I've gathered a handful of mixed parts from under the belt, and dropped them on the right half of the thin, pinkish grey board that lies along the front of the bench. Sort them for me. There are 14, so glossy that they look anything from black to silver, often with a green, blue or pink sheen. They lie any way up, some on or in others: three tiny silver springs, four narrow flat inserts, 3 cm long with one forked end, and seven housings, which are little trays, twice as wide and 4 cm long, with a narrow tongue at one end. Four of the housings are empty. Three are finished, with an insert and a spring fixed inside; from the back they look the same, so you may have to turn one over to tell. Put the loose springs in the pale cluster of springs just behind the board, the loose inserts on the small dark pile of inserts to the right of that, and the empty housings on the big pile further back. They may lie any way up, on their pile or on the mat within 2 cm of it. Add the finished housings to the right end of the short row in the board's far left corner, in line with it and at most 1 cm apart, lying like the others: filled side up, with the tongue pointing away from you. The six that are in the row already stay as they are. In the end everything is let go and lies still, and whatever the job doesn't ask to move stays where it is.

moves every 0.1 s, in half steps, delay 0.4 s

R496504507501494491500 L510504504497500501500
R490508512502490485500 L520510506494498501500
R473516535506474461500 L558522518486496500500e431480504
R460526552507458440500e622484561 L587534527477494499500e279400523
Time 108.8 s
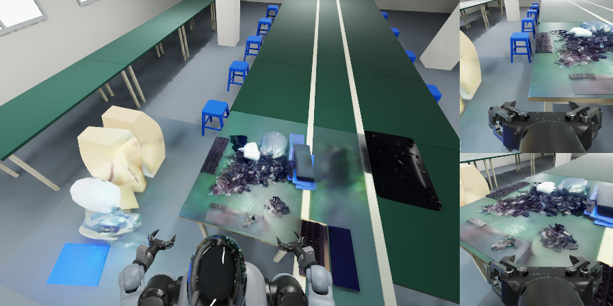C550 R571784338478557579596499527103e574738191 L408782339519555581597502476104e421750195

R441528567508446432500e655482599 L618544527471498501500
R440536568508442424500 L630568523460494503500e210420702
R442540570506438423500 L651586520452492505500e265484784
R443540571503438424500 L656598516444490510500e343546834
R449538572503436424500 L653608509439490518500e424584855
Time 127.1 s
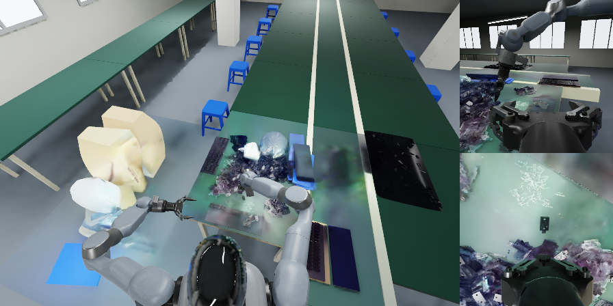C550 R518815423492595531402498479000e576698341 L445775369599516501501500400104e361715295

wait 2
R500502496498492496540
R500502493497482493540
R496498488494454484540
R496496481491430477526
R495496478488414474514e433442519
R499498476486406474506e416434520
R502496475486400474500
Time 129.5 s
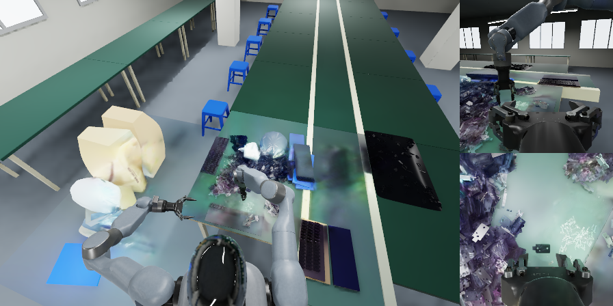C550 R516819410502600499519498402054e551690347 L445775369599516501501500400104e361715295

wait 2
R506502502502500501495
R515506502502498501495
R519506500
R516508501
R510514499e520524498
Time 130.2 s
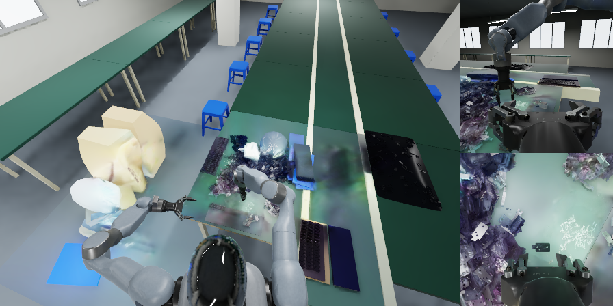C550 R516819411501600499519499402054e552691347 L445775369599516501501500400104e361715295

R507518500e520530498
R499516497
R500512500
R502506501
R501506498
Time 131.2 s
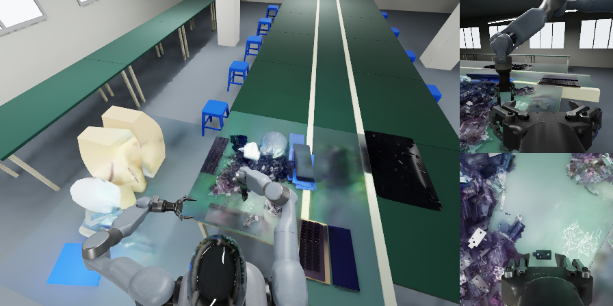C550 R519823411501600500520499402050e556695347 L445775369599516501501500400104e361715295

R500504496
R500504496
R500504496
R500504496
R500504496
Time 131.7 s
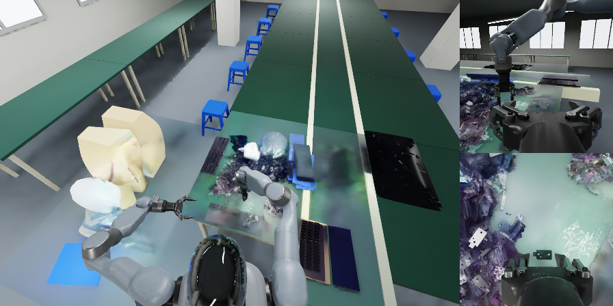C550 R519823411501600500520499402050e557696347 L445775369599516501501500400104e361715295

R500504496
R500504496
R500504496
R500504496500500500494
R500502496500500500494
R501502498500500500488
R501502498500500500488
R501492498498500499488
R501480498500500500488
R502468508504512500488e527490496
R502462520509522501494e535490494
R495470535518548509494
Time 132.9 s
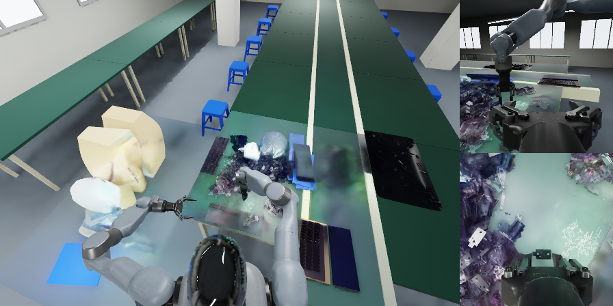C550 R518823411501600499520499402038e558696346 L445775369599516501501500400104e361715295

R493478545527568513494
R498484548528578520504
R490488546526580526500
R494490539521566523500e524502492
R500490533518550516500
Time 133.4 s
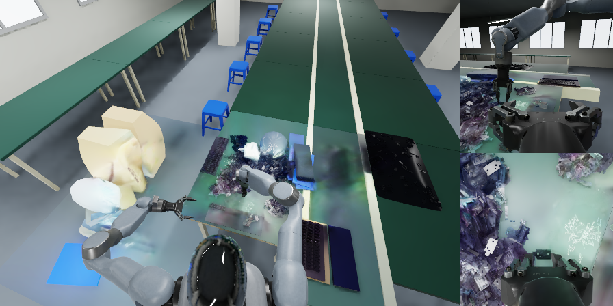C550 R520816419499599514486513402036e566696345 L445775369599516501501500400104e361715295

R503500518509526508500
R498512503501508506500
R496506502e483476508
R500500504e479462510
R504492509
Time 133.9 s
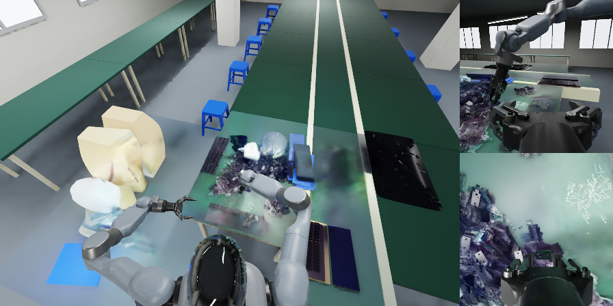C550 R519815427494594533437522425036e574700342 L445775369599516501501500400104e361715295

R503494507
R500494504
R500494504
R500494504
hold
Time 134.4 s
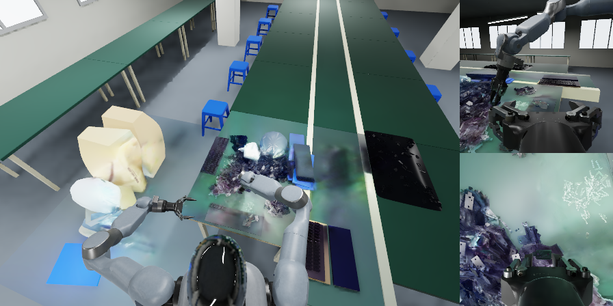C550 R519817427494594532437521426036e572698343 L445775369599516501501500400104e361715295

hold
hold
hold
R498500499500500500514
R500500500500500500510
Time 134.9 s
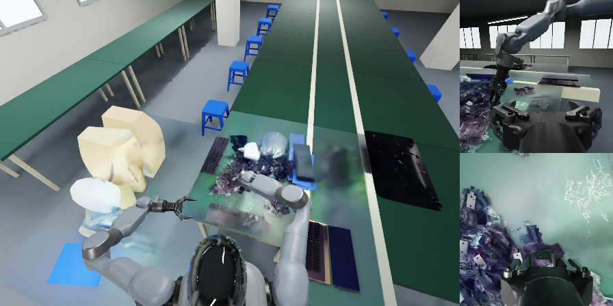C550 R519816428494594533436521426036e572698343 L445775369599516501501500400104e361715295

R500500500500500500507
hold
hold
hold
R501488498
R499478497
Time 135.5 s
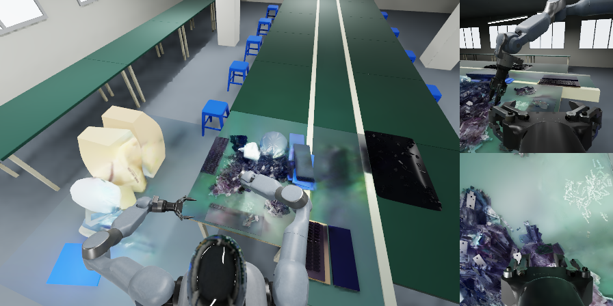C550 R519816428493594533436521426046e572697343 L445775369599516501501500400104e361715295

R504482474495486497500
R509494449492472495500e496436500
R521504404485450490500e502414494
R528504373480432487500
R527506356478426491500
R530506353480424494500
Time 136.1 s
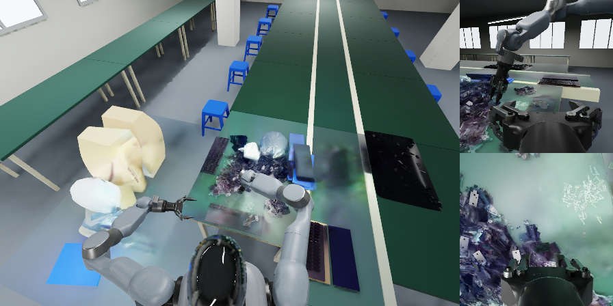C550 R518813424492595530442520421046e573693342 L445775369599516501501500400104e361715295

R527506353481424500500
R527506353480426502500
R521504388483444504500
R515502420490462505500
R510508461496482502500
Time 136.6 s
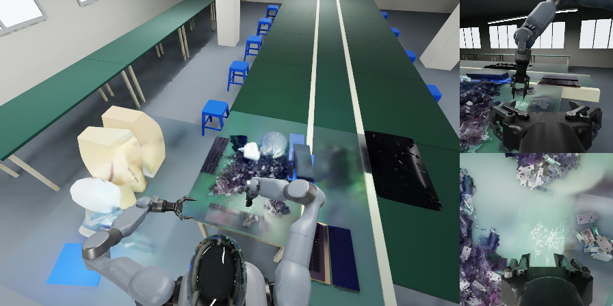C550 R524814389485599505509507401046e577675339 L445775369599516501501500400104e361715295

R505516482497494501500
R500514496
R503510499
R503506499
R503504499
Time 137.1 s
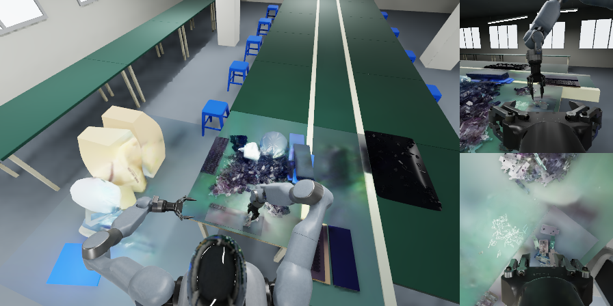C550 R527816372483598493538500408046e580671336 L445775369599516501501500400104e361715295

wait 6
R506506502500500500494
R515514502500498500494
R513514501500500500488
R509512501500500500488
R502510501500500500488
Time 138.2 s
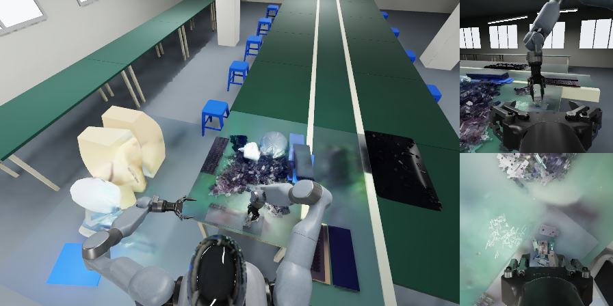C550 R527817372483598493539500408045e580672337 L445775369599516501501500400104e361715295

R500512500500500500491
R498508499500500500494
hold
hold
hold
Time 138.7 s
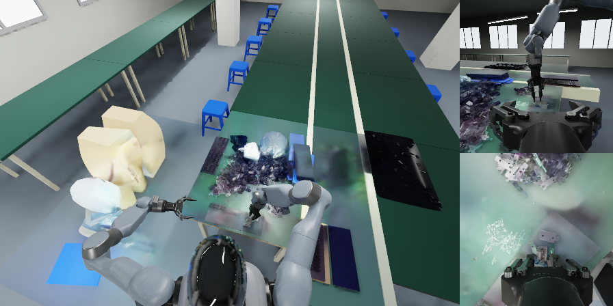C550 R529821372483598492540500408027e580674337 L445775369599516501501500400104e361715295

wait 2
R498500499498500499494
R498500499500500500494
R501500498500500500488
R501500498500500500489
R502500501500500500491
R502500501500500500492
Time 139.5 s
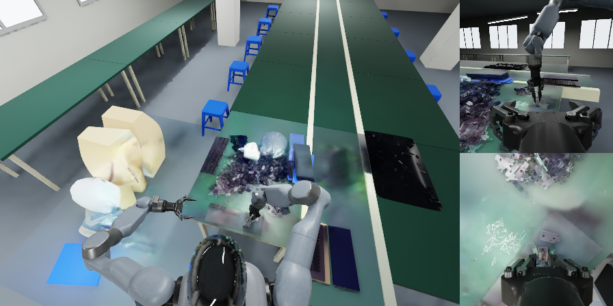C550 R529821373483598492540500408020e579674337 L445775369599516501501500400104e361715295

R502500501500500500495
R502500501500500500495
R502500501500500500504
hold
R500486500
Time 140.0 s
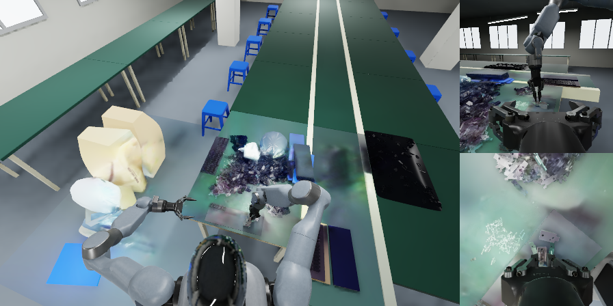C550 R529821372483598492540500408016e579674337 L445775369599516501501500400104e361715295

R499472502
R490466508499514497500
R481466512498528496500
R460480522493556493500
R445492534490580489500
R434502541491592487500
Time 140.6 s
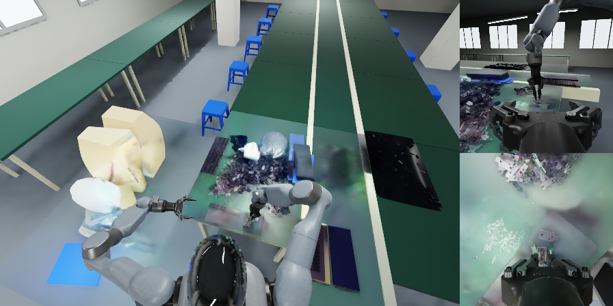C550 R529818372484598492538499407016e579673337 L445775369599516501501500400104e361715295

R434502541491598487500
R434502541493600488500
R433502543495600490500e416502527
R435500546494606487500e400494527
R437500550494618484500e398504526
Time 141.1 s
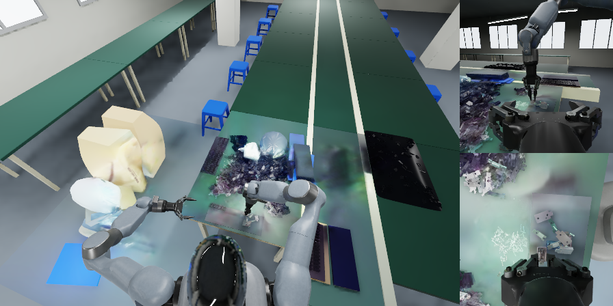C550 R518816380490599494463491408016e574677340 L445775369599516501501500400104e361715295

R433500552496630483500e408522522
R426504550495642482500e416546520
R429502538494632484500e433560516
R435502525491620487500e445566512
R455504507493572493500e472554506
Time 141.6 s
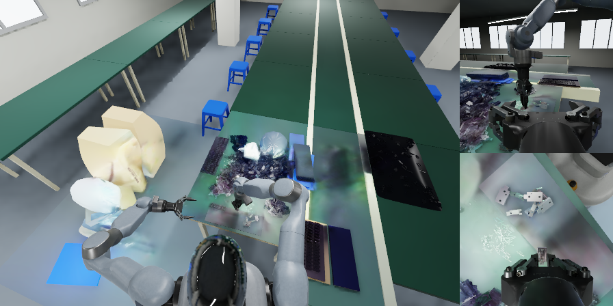C550 R506816388492600498414492450016e562681344 L445775369599516501501500400104e361715295

R481504504498524499500
R498502506502506501500
R497500501
R496500500e513518499
R494498498e510518499
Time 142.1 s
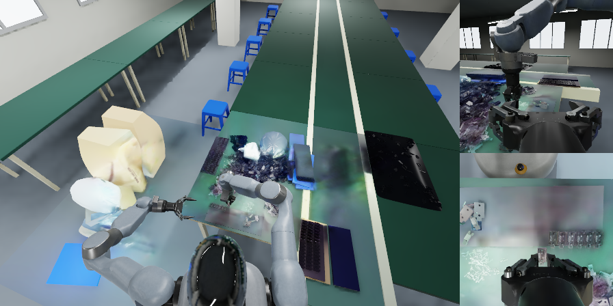C550 R494818395500600499404500527016e551692347 L445775369599516501501500400104e361715295

R493498496
R496498500
hold
hold
hold
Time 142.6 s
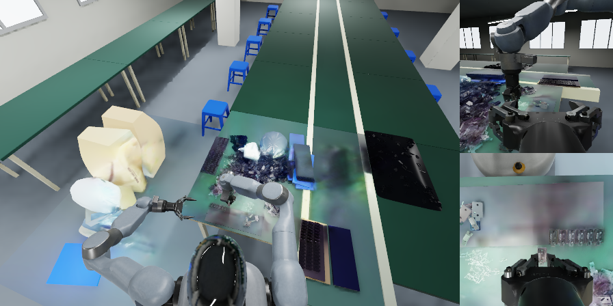C550 R493818395499600500404499528016e552695347 L445775369599516501501500400104e361715295

hold
hold
hold
R499502487
R496504473
R490508456500496500500
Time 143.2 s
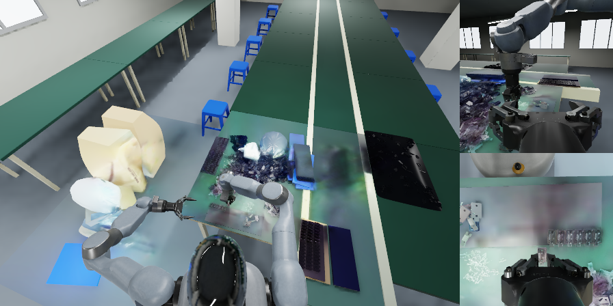C550 R493818395499600500404499528016e553695347 L445775369599516501501500400104e361715295

R489508450503494499500e529518495
R494516465e527532496
R491522477
R493514496
R492504502
R492502502e506522499
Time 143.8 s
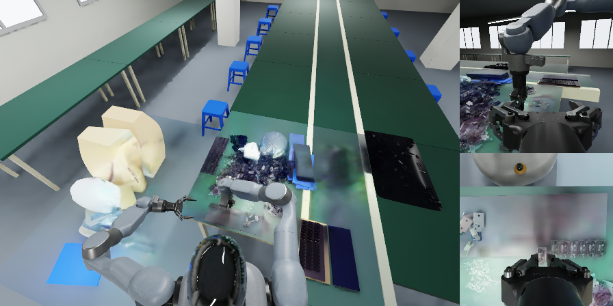C550 R492819388500600502404500527016e556696347 L445775369599516501501500400104e361715295

R493502500e509526496
R497502498
hold
hold
hold
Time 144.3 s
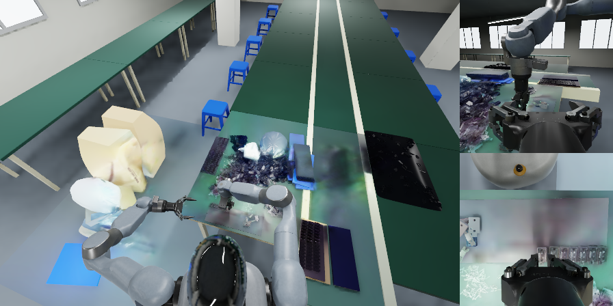C550 R491822387500600501403500526016e557701346 L445775369599516501501500400104e361715295

R499500497499500502514
hold
hold
R496500500500500500493
R497500501500500500490
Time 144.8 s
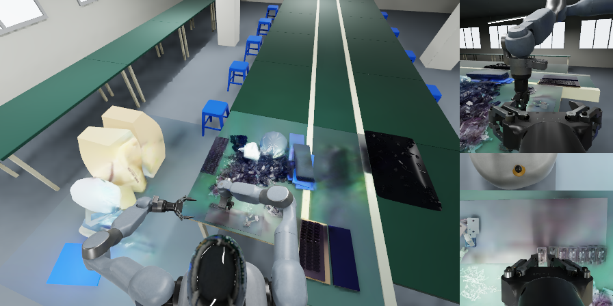C550 R491822387500600501404499526018e557702346 L445775369599516501501500400104e361715295

R498500499500500500493
hold
hold
hold
hold
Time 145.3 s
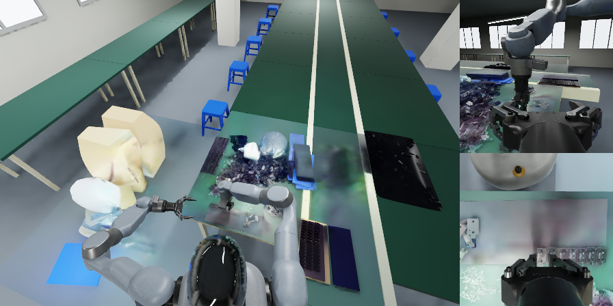C550 R490822387499600501403499526020e558702346 L445775369599516501501500400104e361715295

R502498501
R502496501
R502476501
R502456501
R520462494500510500500e543500492
R541480484500520500500e562512485
R580498461499538502500
R602500451499548502500
R620500446497552501500
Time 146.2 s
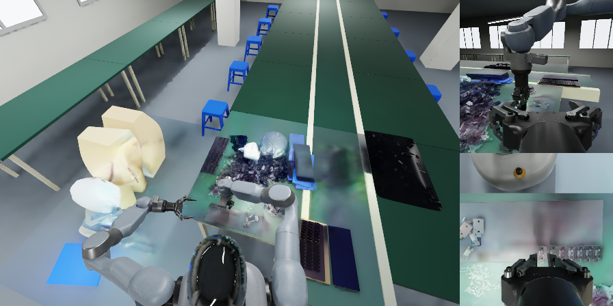C550 R492815387500600501404499529020e564700345 L445775369599516501501500400104e361715295

R616500444497552501500
R613500446499550502500e612516429
R607500447499548502500e603520423
R572502458497534501500
R540502474499520502500
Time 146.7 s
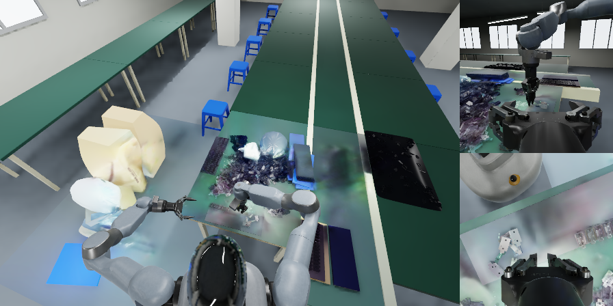C550 R515815378499600501423499563020e584701337 L445775369599516501501500400104e361715295

R512508489501508503500
R505518496
R498516499
R500510500
R502506501
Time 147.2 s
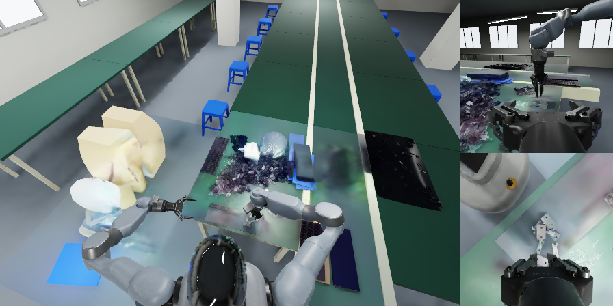C550 R536816369498600500447499585020e603703324 L445775369599516501501500400104e361715295

R501504498
hold
hold
R494506494499500497494
R485508490499500497494
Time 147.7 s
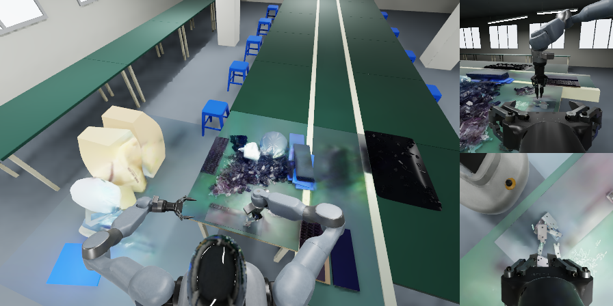C550 R535818369498600500447499585020e603704323 L445775369599516501501500400104e361715295

R483510489500498500491
R488508490500498500494
R494512494
R497516498
R501516498
R501514498
R500508500
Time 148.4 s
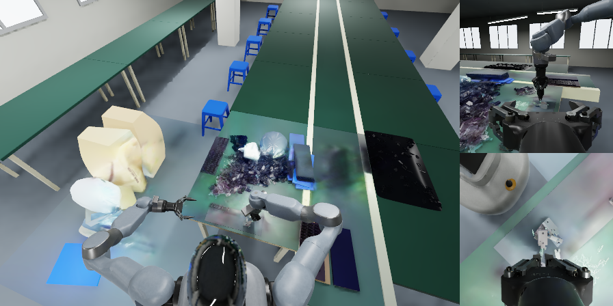C550 R532819367499600500447499585008e602705324 L445775369599516501501500400104e361715295

R500506500
R500506500
R500506500
R500506500
R500506500
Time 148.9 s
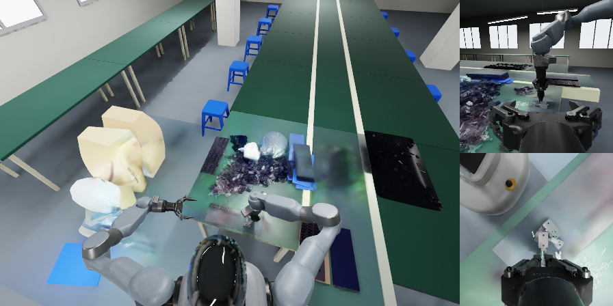C550 R532821367499600500447499585007e601706325 L445775369599516501501500400104e361715295

R500506500
R500506500
R500506500
R500506500
R500506500
R500506500
R500506500
R500506500
R500506500
R500504500500500500495
R500504500500500500495
R501504498
hold
R501488498
R501474498
R499464509507492500500
R496462521513484501500
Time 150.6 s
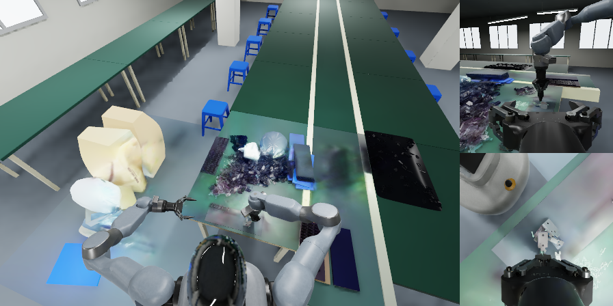C550 R532822367499600500447499585002e602706325 L445775369599516501501500400104e361715295

R489478543530456498500
R490494565546434491500
R484502566551424483500
R483500572556424476500e494500506
R482506558547438475500e485510512
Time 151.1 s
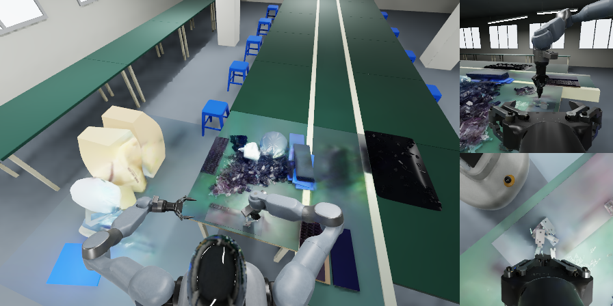C550 R532816371499600509438492578001e603703324 L445775369599516501501500400104e361715295

R488516537535454475500
R494522520520474484500
R498528506506490494500
R504520505
R501510503
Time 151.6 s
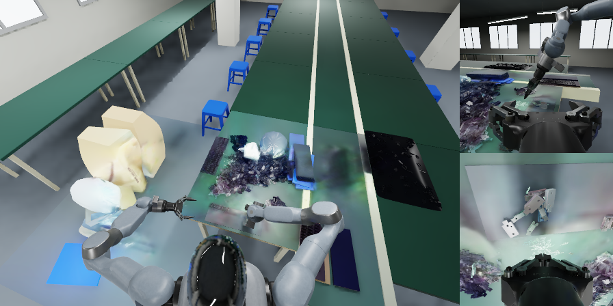C550 R529816390498585552403485521001e601701325 L445775369599516501501500400104e361715295

hold
hold
hold
hold
R499498502500500500526
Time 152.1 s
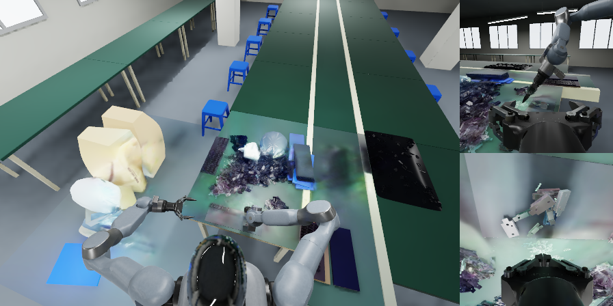C550 R529821392497583556401489512001e598703328 L445775369599516501501500400104e361715295

R499498502500500500526
R500498500500500500520
R502500501500500500505
hold
hold
hold
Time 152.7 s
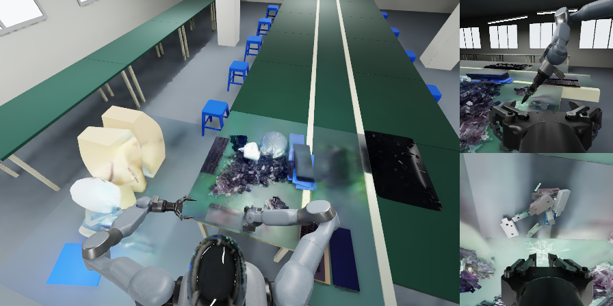C550 R529821392497583556401489512024e598703328 L445775369599516501501500400104e361715295

R500490500
R500480500
R492480486486494496500
R488486471469488492500
R475480458446474487500
R470478443429464485500
R475474465442470491500e452480534
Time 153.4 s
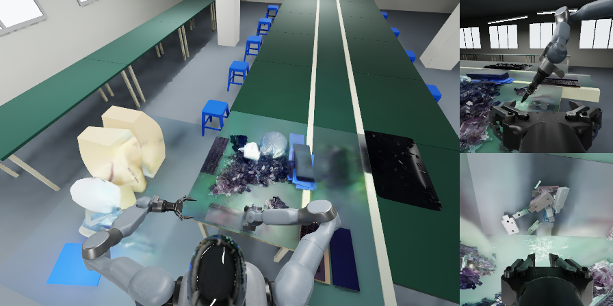C550 R529819390498585552401491511026e597700329 L445775369599516501501500400104e361715295

R486484481457480494500e457498527
R495502490476492497500
R497508505
R503508499
R499506497
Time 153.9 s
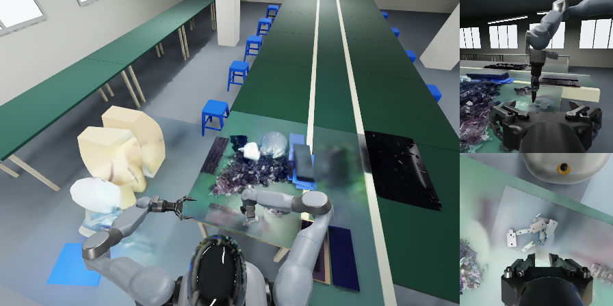C550 R523815375499600501401499487026e590694334 L445775369599516501501500400104e361715295

R499504497
R499504497e493490503
Re495490504
hold
hold
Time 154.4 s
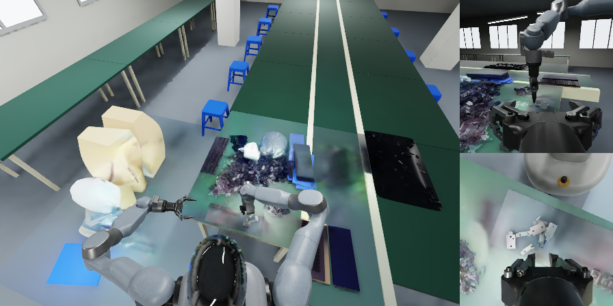C550 R522816376499600499401499487026e587694336 L445775369599516501501500400104e361715295

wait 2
R501502491500498500494
R503506481500498500494
R504508479500500500494
R505508482
R502512489
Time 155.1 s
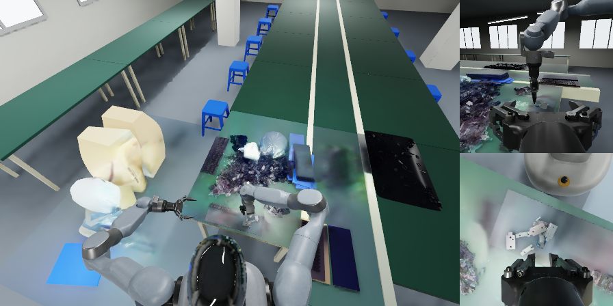C550 R522816375500600499401499486025e587694336 L445775369599516501501500400104e361715295

R503518495
R501518498
R501516498e491496506
R500510500e491492506
R503504502
